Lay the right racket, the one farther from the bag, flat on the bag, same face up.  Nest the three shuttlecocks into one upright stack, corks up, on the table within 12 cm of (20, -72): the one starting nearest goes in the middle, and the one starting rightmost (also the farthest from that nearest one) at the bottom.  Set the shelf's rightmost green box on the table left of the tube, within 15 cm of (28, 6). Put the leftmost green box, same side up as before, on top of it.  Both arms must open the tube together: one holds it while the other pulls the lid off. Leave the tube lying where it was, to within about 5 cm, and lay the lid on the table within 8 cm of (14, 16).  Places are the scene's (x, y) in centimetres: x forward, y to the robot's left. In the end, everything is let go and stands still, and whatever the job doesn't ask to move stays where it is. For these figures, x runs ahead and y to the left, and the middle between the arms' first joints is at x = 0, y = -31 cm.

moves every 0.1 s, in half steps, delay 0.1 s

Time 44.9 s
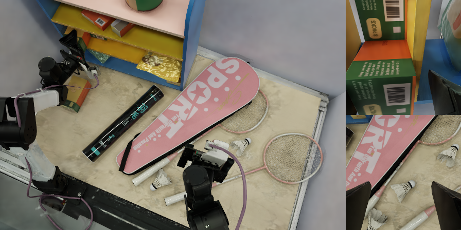C573 R523701284524552582594508467086 L409722401550507586499600493086

L496468501511502497500
L496468501513502499500
L494468500513502499500
L491468502513502499500
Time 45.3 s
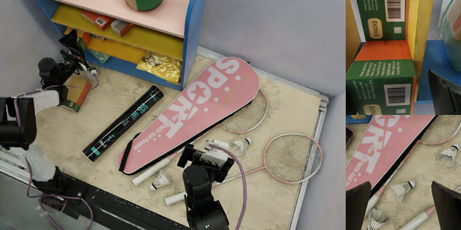C573 R523701284524552582594508467086 L409722401550507586499600493086

L495468503513502499500
L498470501512502501500
L497470503512502501500
L497472503510500500500
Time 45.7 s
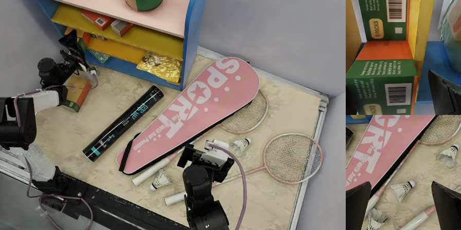C573 R523701284524552582594508467086 L409722400552506585500600493086

L497472503510500500500
L497472503510498500500
L497474503510498500500
L495476503508498502500
